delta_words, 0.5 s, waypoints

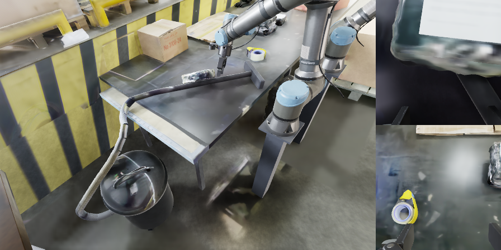R 612 324 1444, -37 87 33, 68 1 73, 88. L 117 650 1032, -25 90 -36, 28 42 86, 88. Camera 753, -9 72 69, 99 12 0

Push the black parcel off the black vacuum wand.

L down 9 away 4 tipnear 1 tipleft 1
